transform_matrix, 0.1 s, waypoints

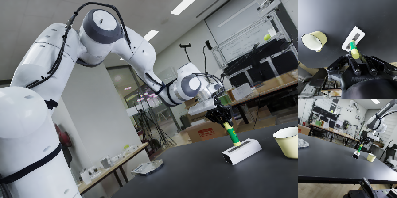R 712 -95 161, 27 -4 -96, 13 99 0, 30. Camera -64 -460 381, 72 70 6, 65 -63 -44
matrix: -0.955 0.134 0.266 0.712 0.128 0.991 -0.040 -0.095 -0.269 -0.004 -0.963 0.161; gripper: 0.030

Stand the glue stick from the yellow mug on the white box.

matrix: -0.952 0.135 0.274 0.713 0.129 0.991 -0.038 -0.095 -0.277 -0.001 -0.961 0.156; gripper: 0.000
